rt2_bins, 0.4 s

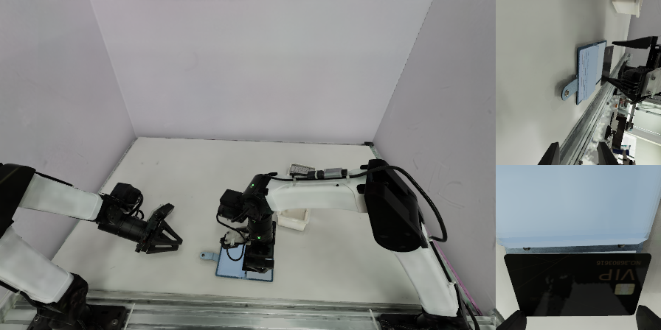R 168 -26 41, -1 -10 -100, 99 -11 0, 84. L 181 215 65, -6 -88 -47, -3 -47 88, 30. Camera -183 19 664, 76 0 -65, 2 -100 2

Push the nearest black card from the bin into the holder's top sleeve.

0 129 131 123 128 128 129 45 128 128 128 128 128 128 173
